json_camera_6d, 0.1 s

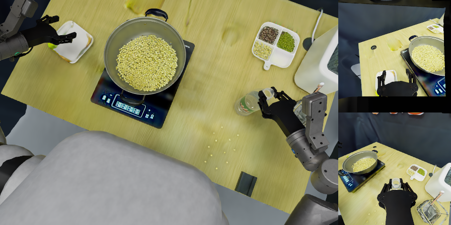R 276 -54 658, -30 -78 55, 95 -32 5, 28. L -329 -270 739, 55 -51 66, 73 68 -9, 72. Camera 887, 0 -15 -99
{"right": {"position": [0.276, -0.054, 0.658], "rotation": [-0.138, -0.539, -0.831, 0.945, -0.322, 0.052], "gripper": 0.028}, "left": {"position": [-0.329, -0.270, 0.739], "rotation": [0.402, -0.534, -0.744, 0.732, 0.676, -0.089], "gripper": 0.072}}

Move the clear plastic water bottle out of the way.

{"right": {"position": [0.295, -0.081, 0.662], "rotation": [-0.111, -0.548, -0.829, 0.965, -0.258, 0.041], "gripper": 0.025}, "left": {"position": [-0.329, -0.270, 0.739], "rotation": [0.402, -0.534, -0.744, 0.732, 0.676, -0.089], "gripper": 0.072}}
